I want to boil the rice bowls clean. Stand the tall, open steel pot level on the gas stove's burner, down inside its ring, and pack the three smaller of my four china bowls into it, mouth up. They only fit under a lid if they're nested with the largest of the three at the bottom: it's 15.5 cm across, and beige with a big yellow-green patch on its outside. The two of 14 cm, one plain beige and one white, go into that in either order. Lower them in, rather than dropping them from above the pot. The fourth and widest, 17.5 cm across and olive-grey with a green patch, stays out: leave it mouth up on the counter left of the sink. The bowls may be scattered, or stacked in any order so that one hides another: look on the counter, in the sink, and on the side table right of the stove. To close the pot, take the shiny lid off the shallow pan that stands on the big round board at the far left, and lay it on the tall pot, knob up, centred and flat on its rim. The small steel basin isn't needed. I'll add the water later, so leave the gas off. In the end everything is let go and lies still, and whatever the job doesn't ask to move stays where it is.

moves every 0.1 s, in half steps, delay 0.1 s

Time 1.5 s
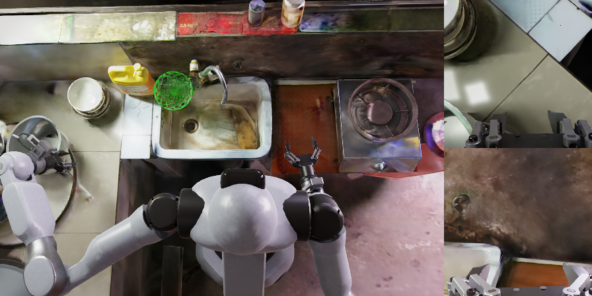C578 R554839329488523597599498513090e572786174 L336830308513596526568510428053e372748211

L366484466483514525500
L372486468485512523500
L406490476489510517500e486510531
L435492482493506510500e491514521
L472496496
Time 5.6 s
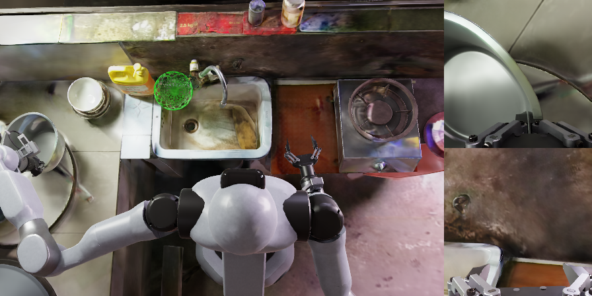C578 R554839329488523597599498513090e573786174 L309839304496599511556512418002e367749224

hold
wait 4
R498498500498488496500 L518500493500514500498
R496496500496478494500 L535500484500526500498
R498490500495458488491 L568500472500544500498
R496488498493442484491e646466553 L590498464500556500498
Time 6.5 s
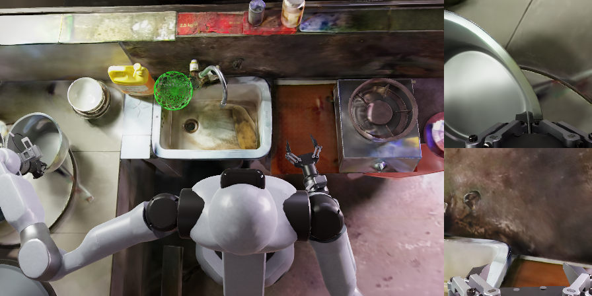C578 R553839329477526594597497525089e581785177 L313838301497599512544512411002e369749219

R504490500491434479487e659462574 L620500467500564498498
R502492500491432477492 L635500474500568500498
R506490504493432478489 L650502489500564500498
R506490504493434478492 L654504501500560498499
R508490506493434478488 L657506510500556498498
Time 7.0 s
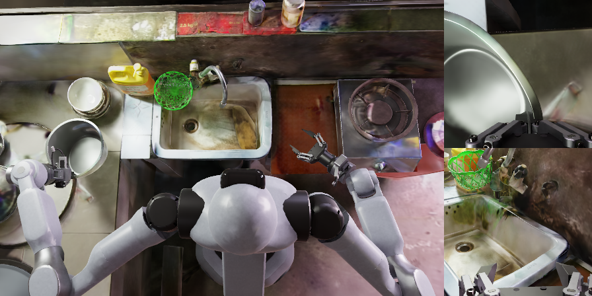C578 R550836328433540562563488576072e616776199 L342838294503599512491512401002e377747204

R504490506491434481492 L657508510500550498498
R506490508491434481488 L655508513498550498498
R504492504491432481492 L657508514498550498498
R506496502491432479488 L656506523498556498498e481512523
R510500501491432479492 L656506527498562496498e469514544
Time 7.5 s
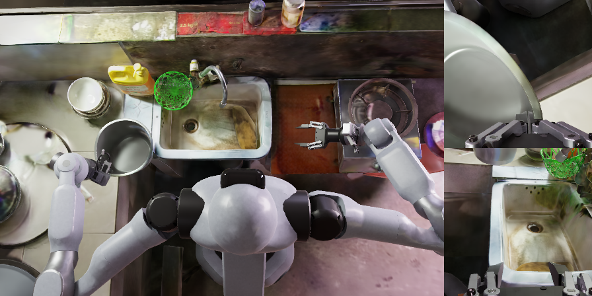C578 R549832327417555510505489599056e638756241 L378839298507599509449511415002e378746202

R506490500502444464494 L652506535500564496499
R502480502515456451500 L650506535500564498498
R484456501525460450500 L651506537500564498498
R482452501529460446500 L651506539498566498498
R482460495532450460500 L646506535498560498498
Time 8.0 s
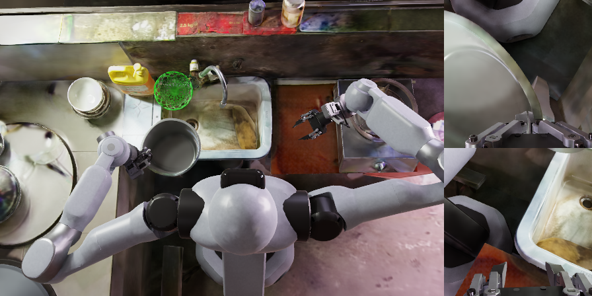C578 R550827328447583484458490590049e633726273 L414840308511599504412512455002e368749224

R484468495532442472500 L646506531498554500498
R490476497531440478500 L644506525498546500498
R490474499533438478500 L646504523498544498498
R492476498531440480500 L642506527498538500498
R488474497529442482500 L636506536498530502498
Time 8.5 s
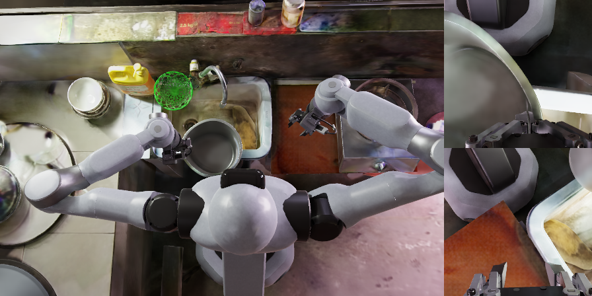C578 R548820328476597492417484553049e626712279 L451841317512599498401512495002e364750272

R490480497521458487500 L631506548498522500498e590480691
R492486496515472491500 L629506552498516500498e607474670
R496494498508486496500 L622508555500508502498
R496498498 L619508549
L590506535
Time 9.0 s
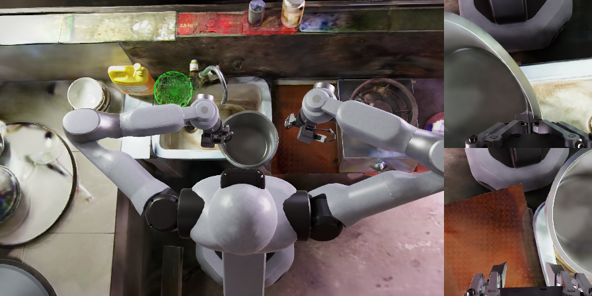C578 R546817328486599501404487526049e624708279 L484843330511599496401512510002e386748315

L562504524e565482552
L527504510e536480526
L506502502
L494502498
L496502496
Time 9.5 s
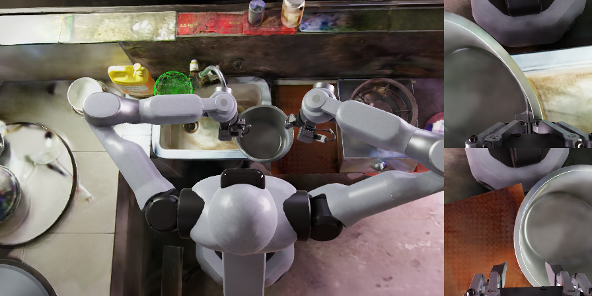C578 R546817328486599501404486526049e623708279 L495843334512599496401512510002e398746326

L496502496
L496502496
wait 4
R495518486
R490536473498502500500
R490556467
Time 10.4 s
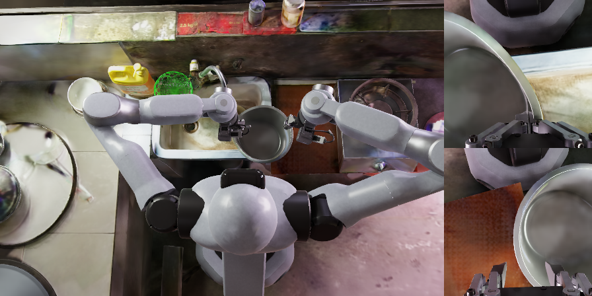C578 R545819327486599502404486526049e623708280 L495843334511599496401512510002e398746325

R492566474496500500500
R493570484
R494570492
R496562496
R498552498
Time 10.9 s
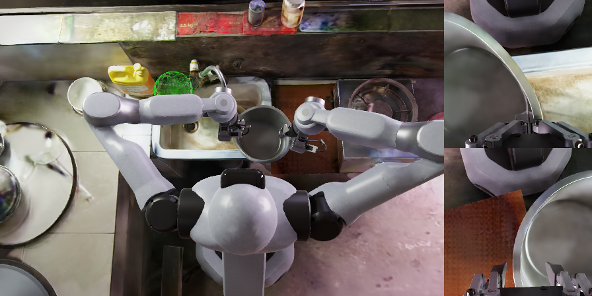C578 R542835323486599501404486526049e621712289 L495843334511599496401512510002e398746325

R502530500498502498460
R504510500498502498460
R504502502500502500463
R504500502500502500482
R502500502500502500495
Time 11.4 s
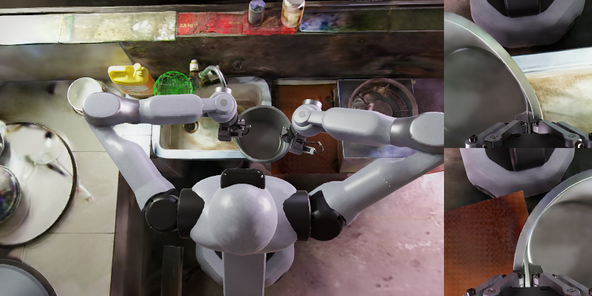C578 R542840323486599500404487526006e619714294 L495843334511599496401512510002e398746326

R502500502500502500495
R502500502500502500495
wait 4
L500500500500502502540
L500500500500502502540
R496498504 L498502500500500500536
R494496502 L498502498500500500516
R492496498 L498502498500500502505
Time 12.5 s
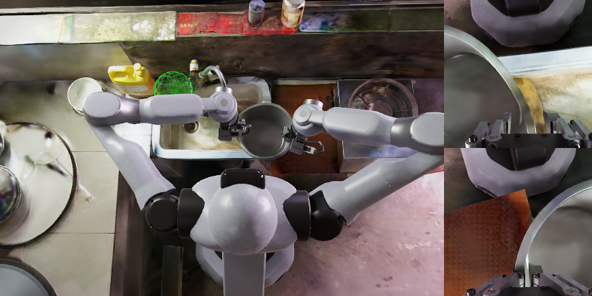C578 R543840323487599499405488528006e619714294 L495843334512599496401512510043e399746326

R494498500 L500502498
R496498500
hold
L496480500
L494460500
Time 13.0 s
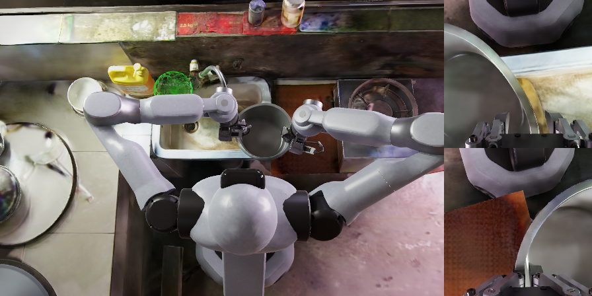C578 R543840323486599500405487527006e620714294 L495843334511599496401511510045e398744325

L492418504
L490392505
R516490505 L483400511504498498500e476422467
R533478508 L473426512504496498500e473426460
R569458516500506498495 L432464510502482500500
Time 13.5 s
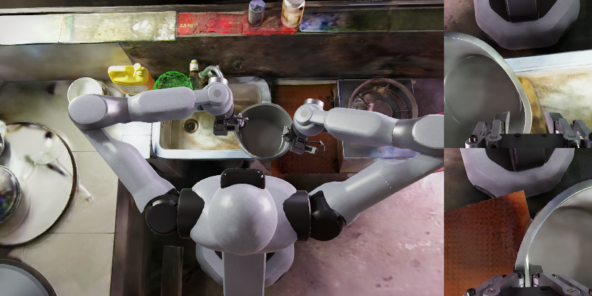C578 R544838323486599499404486526006e622714290 L491823334511599495401512509045e393734319

R592444522500510500495 L404490510502468498500
R606436528502512500495 L378506507500458498495
R610434527502514500495 L370506508500456498495e408514377
R614438527502516502495 L366508508500456498500e418520367
R614440527502518502495 L366506508502456498500
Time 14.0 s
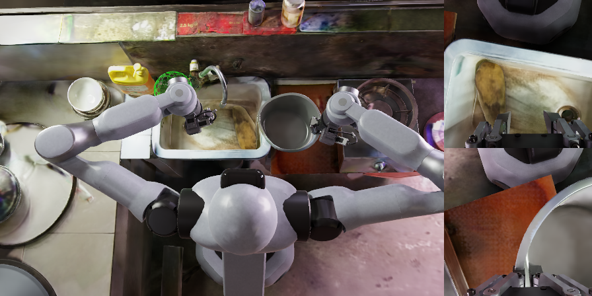C578 R568824327487599500406488532006e634723264 L464821337514599500403513478041e374735296

R616442525502522502495e521580423 L366508508502454498500
R616444525502524502495e508546435 L368506508502454496500
R624464523502534502495 L366506512502454496500
R631482518502540502495 L365506518502454498500
R637498512500548500495e475410455 L365506522502454498500
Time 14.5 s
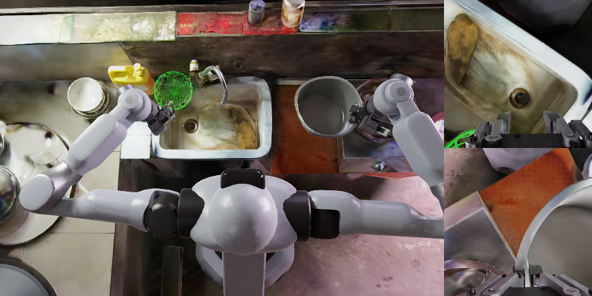C578 R598812333487599505415486551006e638736246 L430823339514599507420516442041e362747264

R643502509500554498495e470402470 L365506524502454498500
R643510507498560498495 L363506526504454498500
R639514508498564500495 L363504528504454500500
R621510511500564500495e487462511 L361504526502454500500
R607506514500562498495e487458519 L363504526504454500500
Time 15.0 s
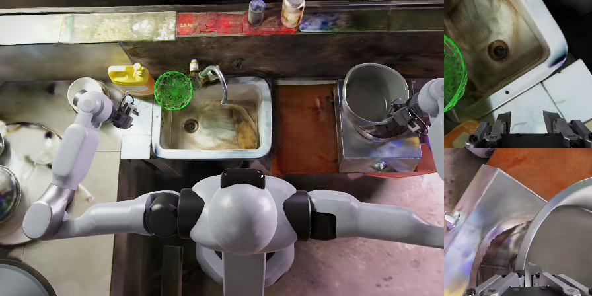C578 R630813336490599511450486585006e634722240 L396825345511598514450518415041e362756247

R579504507500544498495 L359506527504452500500
R555502507500530498495 L361506526504452498500
R524498505500516500495 L359504527504452500500
R512498501e491474511 L359506523502454500500
R502496502e487468511 L367506522502456500500
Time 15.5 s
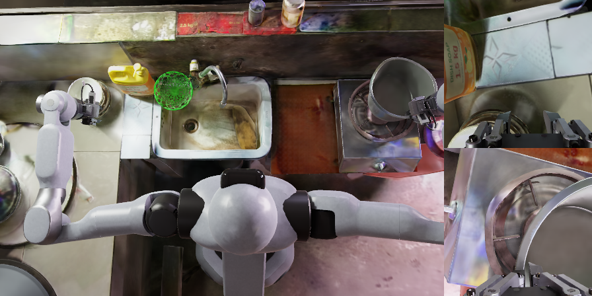C578 R644815338495599513477486596006e633717243 L362827351505598520488521403041e362757245

R506494500 L373506522502456500500
R506496500 L407506514502468500500
R504496502 L434504510500480500500
R504498500 L470502504500490500500
Re494486504 L490500503
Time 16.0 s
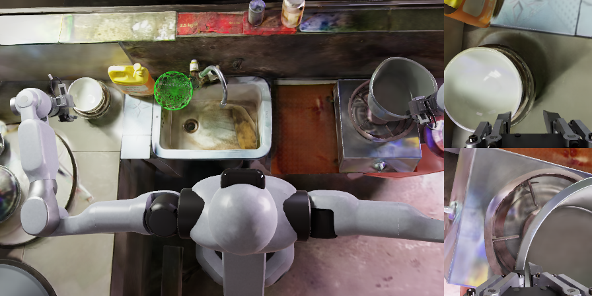C578 R644814338495599513477486596006e632714244 L339828355499597522515522404041e361754250

Re494488504
hold
hold
hold
R497514478500494502495 L498508506500512504495
R492524460502488502495 L499518510500522508495
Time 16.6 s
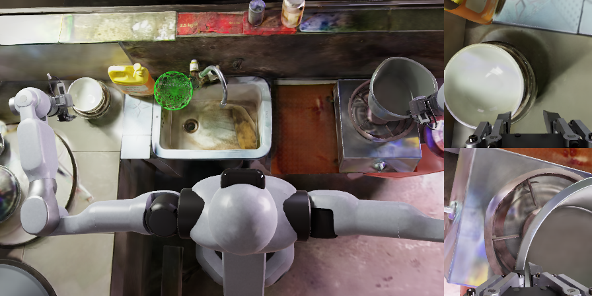C578 R644815338495599513477486596006e631713244 L338828356499597523514523404040e361754251

R487546455502486502495 L501532514501538514488
R486558463502488504495 L503542520503550518491
R489558477500494504495 L505552520501536512492
R491550491 L503556516498516504500
R492532502 L497552512498506502500
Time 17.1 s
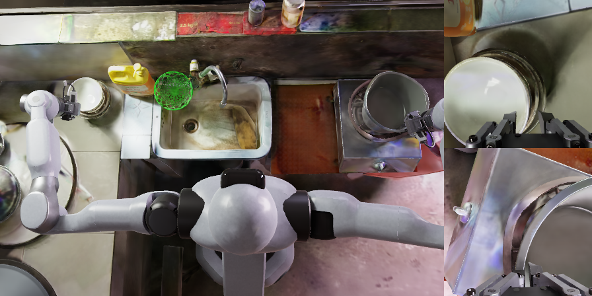C578 R643826330492599514469484594006e631713240 L338838361496596526483525405027e361753252

R492522500 L494550508
R494512500 L496530502
R494504500 L498510500
R496502500
R496502500
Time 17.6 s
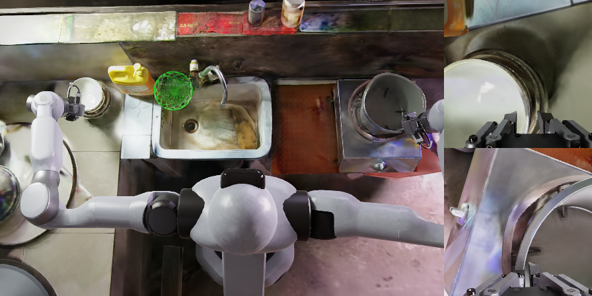C578 R643830330492599514469484594006e632715241 L337845362495597525481524405026e361751256

R496502500
R496502500
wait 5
R500500498500500500539 L500500500500500500474
R500500498500500500539 L500500500500500500474
R500502494498500500532 L500500500500500500484
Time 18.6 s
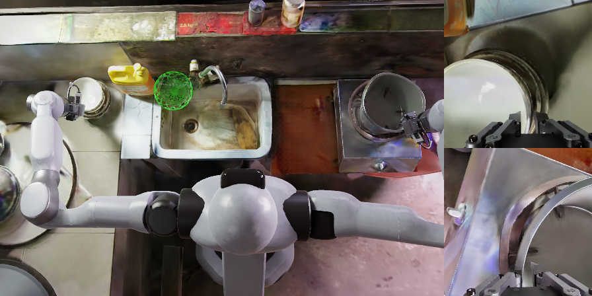C578 R643829331492598516469483593022e632715241 L337845362496597525481524405013e361751257

R500504494496500500512 L500498500500500500492
R500504494 L500498500500500500492
L500498500500500500492
hold
hold
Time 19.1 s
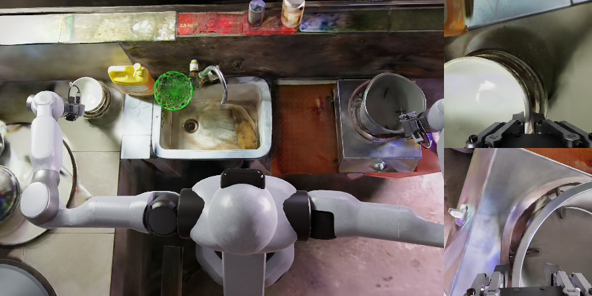C578 R642829330492599514469484594043e631715240 L337846362495597525481524405009e361751257

R502486496
R502470494
R507436492
R505412490
R518402495
R526406498
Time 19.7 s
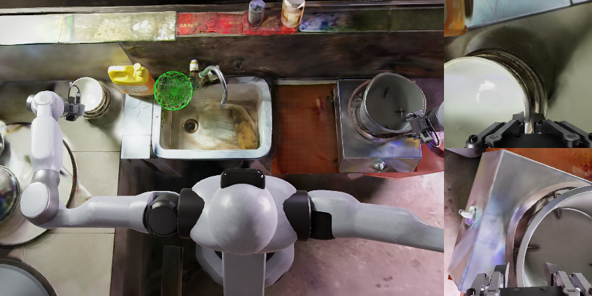C578 R643816328491599513469485594043e628708238 L337846362495597525481523405009e361751257

R526432500
R522454503
R510478501
R506488504e504508494
Re504510494
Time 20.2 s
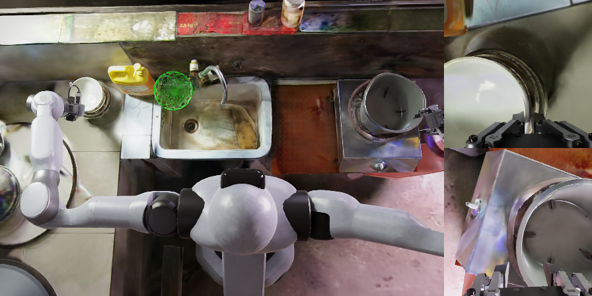C578 R648804327492599514469484594043e625704236 L337846362495597525481524405009e361751257

R500498504
hold
hold
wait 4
L500484500
L500468500
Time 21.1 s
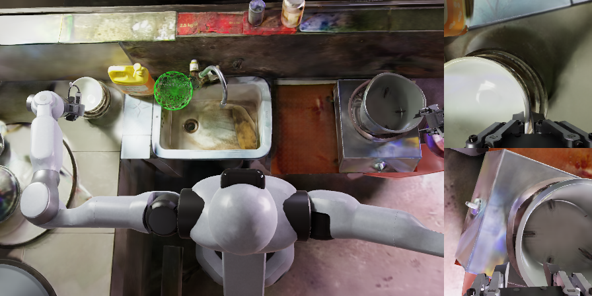C578 R648804328492599514469484594043e625705235 L337845362496597525481523405009e361751256

L500438504
L500420504
L500428506502500500495
L502446504502500500495
L502476498500500500495
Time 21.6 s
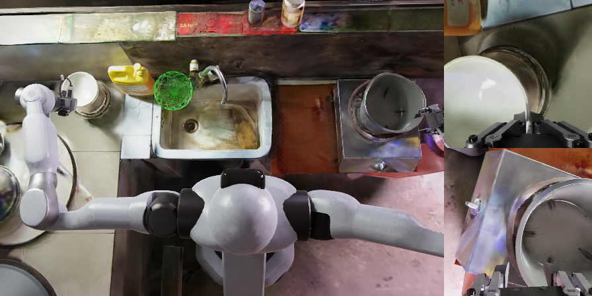C578 R648804328492599514469484594043e625705235 L337830363495597525481524405006e361752254

L502494498
L500504496
L500504496
L500504496
L500504498
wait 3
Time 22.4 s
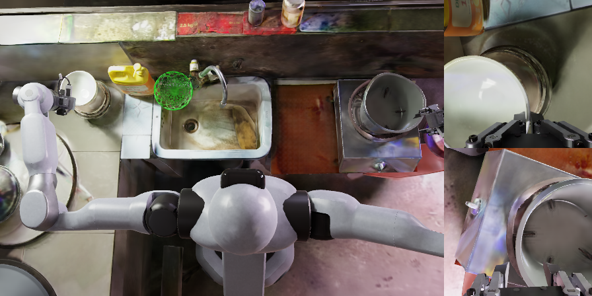C578 R648804328492599514469484594043e625705235 L337828362495597525481524405006e361753253

hold
L510490493
L519480485
L546480465502500496495
L569488450
L596496438500498496495
L615494439500500496495
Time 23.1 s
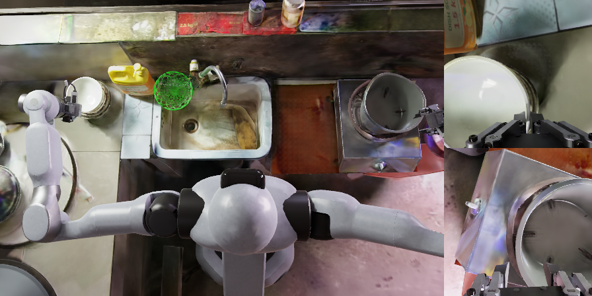C578 R648804328492599514469484594043e625705235 L347826353497597524483523404006e362757245

L617498447500502496495
L611504453500500496495
L590536464e508492463
L570564470e504480470
L554598467498500498495
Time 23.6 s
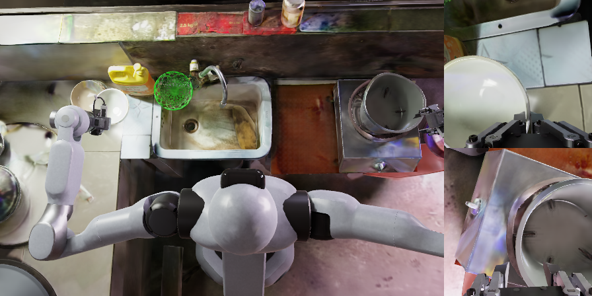C578 R648804328492599514469484594043e625705235 L373830342500597524485524404006e364761234

L552616469
L538606472
L529586478496500498495
L513558491
L502544494
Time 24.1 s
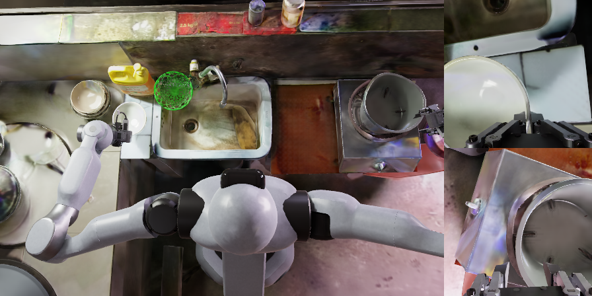C578 R648804328492599514469484594043e625705235 L383854337502597523486523404006e364758233

L496528498
L498520498
L498510498
hold
hold
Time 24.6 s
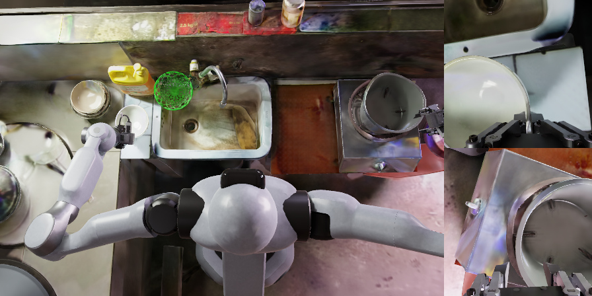C578 R648804328492599514469484594043e625705235 L383859336502597523486523404006e364757235

hold
L498500500500500500527
L500500500500500500527
L500500500500500500521
L500500500500500500506
